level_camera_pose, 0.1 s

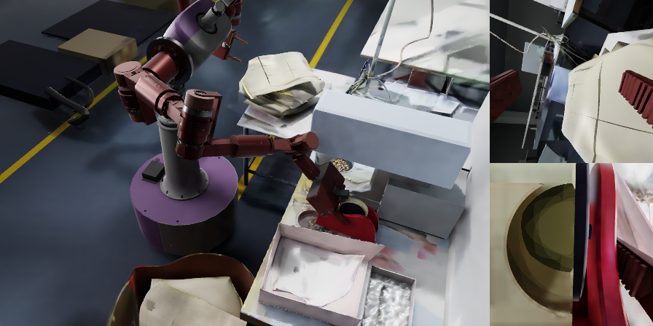R 333 992 813, 65 70 -28, -39 0 -92, 66. L -17 999 1919, 86 20 -47, -32 93 -20, 91. Base. Camera 1058, 0 69 73, 100 0 0
R583748453565570472461500408066 L496750730586520453468593480091 B500500500

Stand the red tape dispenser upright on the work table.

R583747453566570474462501408025 L505747720580515442463589473092 B500500499
